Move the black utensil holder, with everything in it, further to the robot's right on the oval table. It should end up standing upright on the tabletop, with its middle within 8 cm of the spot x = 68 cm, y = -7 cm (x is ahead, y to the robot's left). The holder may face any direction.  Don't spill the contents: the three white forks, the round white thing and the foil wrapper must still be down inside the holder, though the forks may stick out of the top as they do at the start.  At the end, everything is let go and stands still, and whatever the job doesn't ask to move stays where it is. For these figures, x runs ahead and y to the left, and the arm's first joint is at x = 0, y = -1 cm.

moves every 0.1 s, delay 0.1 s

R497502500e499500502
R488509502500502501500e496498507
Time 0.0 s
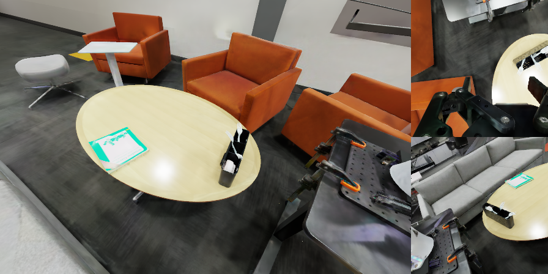C544 R603496386511599499417508444088e662417287

R473519503500505502500e490496516
R456532503499508503500e482495526
R440546502499512504500e474494535
R429558500498515504500e465494543
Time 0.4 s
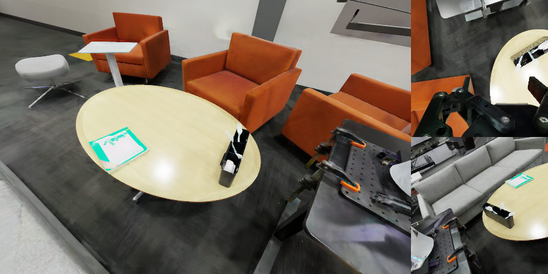C544 R596501387508600499415507447088e659416291

R421569495497519504500e455496548
R417578489497522504500e447500550
R416586483497525504500e439505549
R419593476497527503500e433510546
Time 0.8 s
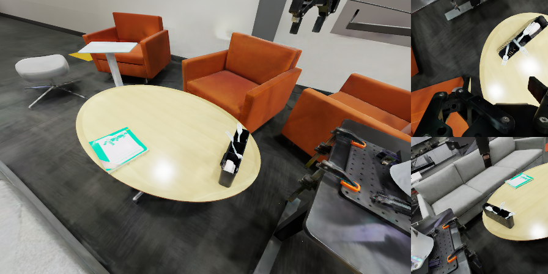C544 R572521384503600496407501462088e648415303

R425597469497528501500e427516541
R433600463498530500500e424522535
R442601460499530500500e423528527
R454599460501530499500e424532518
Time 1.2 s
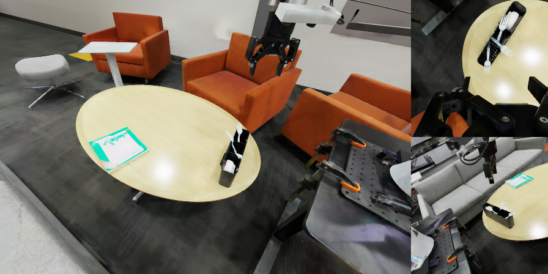C544 R550550373499600493401499488088e628419314

R466595462502530498500e427536511
R477588465503529498500e433537504
R486579470504526498500e440537499
R493568475505523499500e449535495
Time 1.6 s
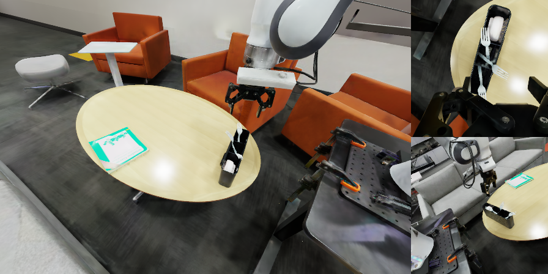C544 R539578359499600495401500516088e607429318

R497556481505520499500e458531493
R500542488504516499500e469525493
R500527494503512500500e480517494
R499513501502508500500e489509496
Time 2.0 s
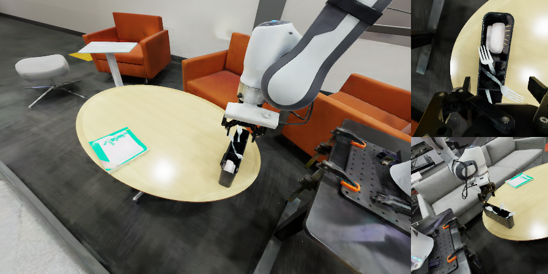C544 R539596351500600499406501533088e595437317

R497503504502505501500
R496499505501504501500
R496498504501503501500
R497498503
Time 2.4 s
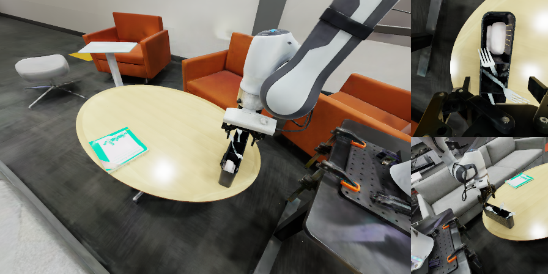C544 R539598351500600500407500537088e592439316

R498498503
R498499502
hold
hold
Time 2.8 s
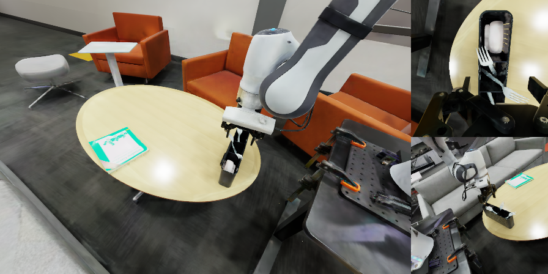C544 R538598351500600500408500538088e592439316

hold
hold
hold
R503514506
R506528511
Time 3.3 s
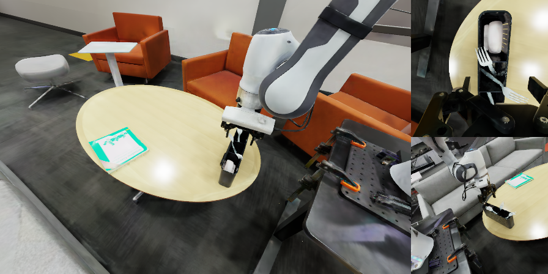C544 R538598351500600500408500539088e592440316

R505527511
R504536509499498500500
R500542506498497500500
R498534502498497500500
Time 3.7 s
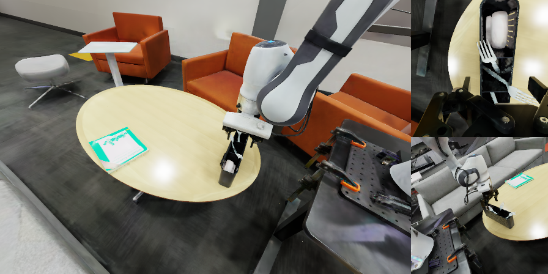C544 R540605355501600502408500540088e588444318

R497532501498497501500
R495529500498497501500
R495524499498497501500
R496521499498498501500
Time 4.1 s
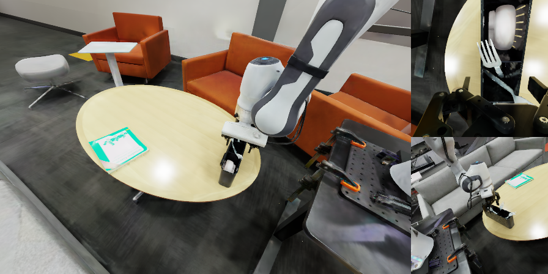C544 R541614355501600502408501539088e584451322

R496516499498498502500
R496512498498498502500
R496508498498498501500
R497506498498498501500
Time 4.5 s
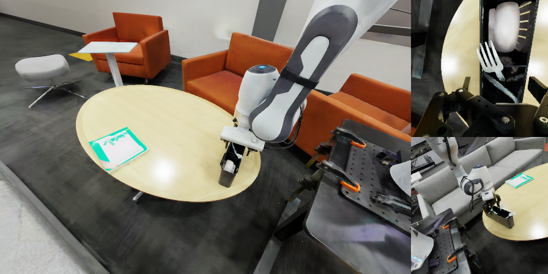C544 R541619356501600502408500540088e582455323

R497504498498498501500
R498503497498498501500
R498502497498498501500
R498502497498498501500
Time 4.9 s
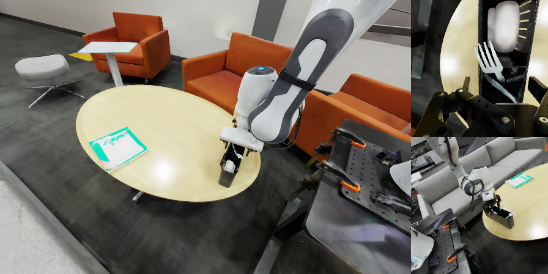C544 R540619356501600502408500540088e582456323

R498502498498498501460
R499501499499498501460
R500501500499499501460
R500500500500500500460
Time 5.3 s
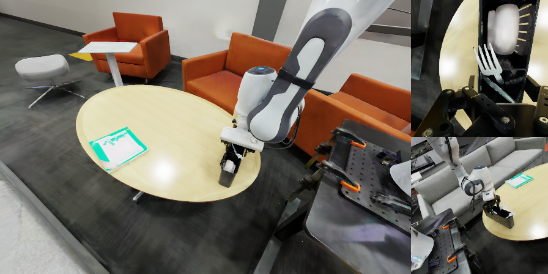C544 R539619355500600501407499538071e582456325

R505502497499500499460
R506503496499500498460
R506503496499500498460
R506503496499500498460
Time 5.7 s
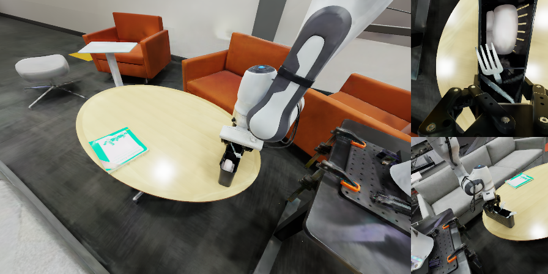C544 R538619356499600501407498538062e582456325

R506503497
R506503497
R506503496
R506503496
R506496497
R506489497
R506476496
R506463496
R505464497
R502466500
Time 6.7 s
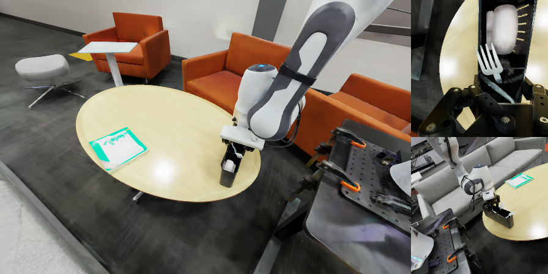C544 R539617355500600500407500538062e583454325

R501473501
R502478501
R502482502
R501483502
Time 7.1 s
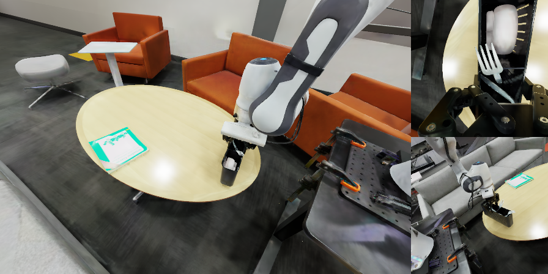C544 R540614355500600499407500538062e585451324

R500484501
R499487500
R500492500
R501498500
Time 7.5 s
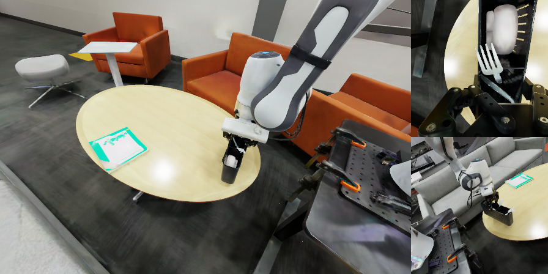C544 R540610355500600500407500537062e586448322

R501502501
R500504501
R499504501
R498503501
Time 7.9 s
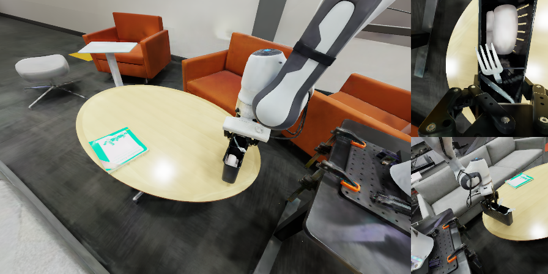C544 R540609355500600500407500538062e587447321

R498503501
R498503501
R498503501
R498503502
